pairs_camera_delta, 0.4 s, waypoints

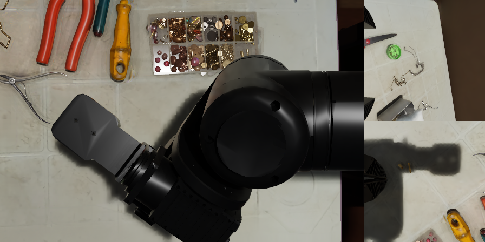R -19 61 681, -9 0 100, 58 -81 5, 2. L -390 -165 538, 16 -79 59, 96 27 10, 94. Camera 727, 9 1 -100

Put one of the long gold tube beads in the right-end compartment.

R: position x=+65 y=-90 z=+0 rotation rx=-1.9 ry=-0.1 rz=+27.8 grip=-2
